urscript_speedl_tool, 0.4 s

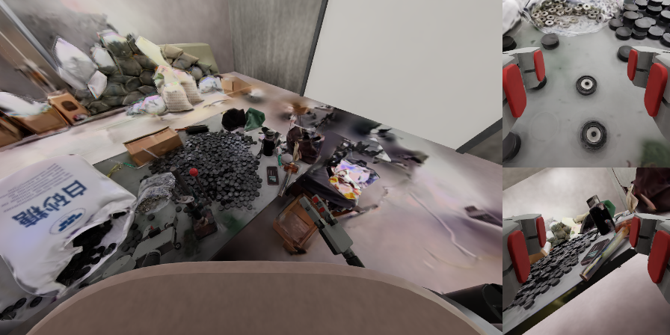R 310 691 379, -39 -10 92, 76 53 38, 106. L -486 764 280, -44 59 68, 85 3 52, 106. Base. Camera 823, -1 75 66, 100 1 0

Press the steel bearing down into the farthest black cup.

speedl(in_tool([0.000, 0.000, 0.000, 0.00, 0.00, 0.00]), a=5) # right
rq_move(0) # right
speedl(in_tool([-0.008, -0.004, 0.002, 0.00, -0.01, 0.00]), a=5) # left
rq_move(100) # left
set_base([0.000, 0.000, 0.000])
